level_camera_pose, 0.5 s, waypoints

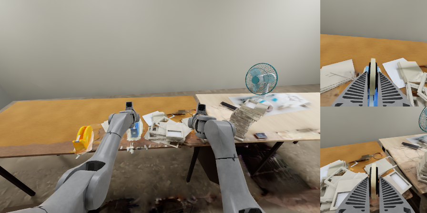R 225 551 614, 14 61 78, 98 1 -18, 25. L -190 620 732, -10 61 78, 99 -2 14, 25. Base. Camera 758, 1 59 81, 100 -1 0
R556638403514561578598501482025 L453655433490561578599498514025 B500500500

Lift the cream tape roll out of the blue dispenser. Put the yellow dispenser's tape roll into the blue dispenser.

R556638403514561578598500482000 L453665433490562578599498514000
